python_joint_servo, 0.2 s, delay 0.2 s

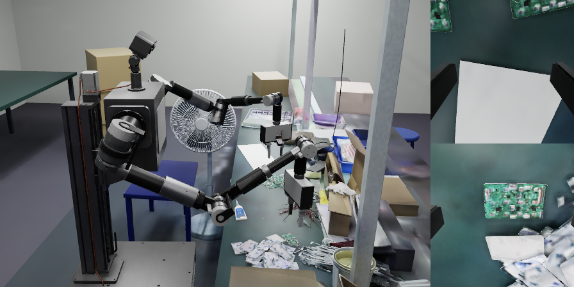R joints 154 -93 -95 -59 5 124 -7, 667 -242 87, -2 1 -100, 25 -97 -1, 82. L joints -145 -64 145 -85 -56 103 22, 665 366 94, 1 1 -100, -92 -38 -1, 61. Torso joints 409. Base. Camera 389 -1634 883, -1 94 -34, 100 1 0
right.servo_j([2.686, -1.620, -1.665, -1.025, 0.089, 2.155, -0.123])
right.gripper.move(0.082)
left.servo_j([-2.538, -1.119, 2.534, -1.491, -0.986, 1.797, 0.378])
left.gripper.move(0.061)
torso.move(0.409)
base.move(0.000, 0.000, 0.000)

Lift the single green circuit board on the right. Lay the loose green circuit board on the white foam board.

left.servo_j([-2.538, -1.140, 2.523, -1.438, -0.970, 1.785, 0.412])
left.gripper.move(0.059)
base.move(0.001, -0.001, 0.000)
